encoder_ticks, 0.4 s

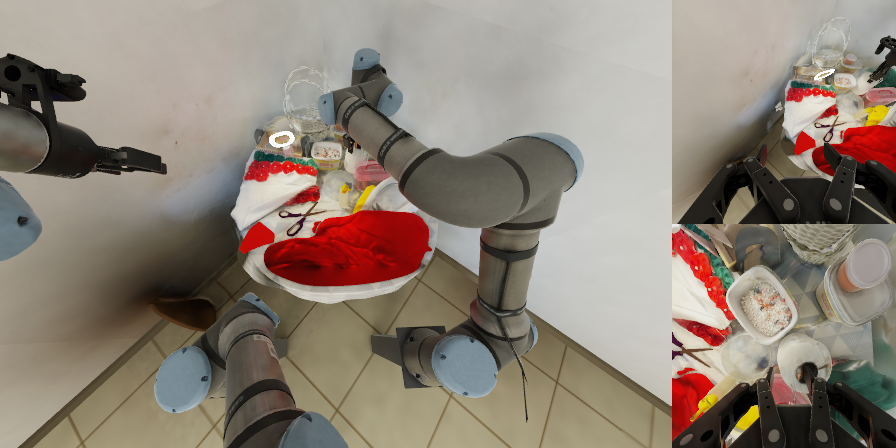R joints -66 -129 -63 -78 90 -24, 742 -119 152, 0 1 -100, 74 -67 0, 51. L joints -45 -54 -109 -85 69 42, 380 365 430, 50 -1 -86, -1 -100 0, 87. Camera 78 -5 762, 46 -4 -89, -3 -100 3
1296,580,1337,1157,3075,1772,51,1540,1439,803,1080,2833,2524,87

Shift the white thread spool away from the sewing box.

1296,577,1323,1173,3074,1772,50,1540,1439,803,1080,2833,2524,87
